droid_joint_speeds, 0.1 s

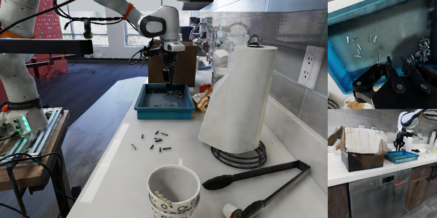R joints -4 23 0 -102 0 127 28, 651 -38 97, 1 0 -100, 54 84 1, 26. Camera 383 -968 380, 23 89 -39, 97 -25 0

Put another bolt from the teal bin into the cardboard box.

[-0.05, 0.17, -0.06, 0.01, -0.01, 0.09, 0.02, 0.71]
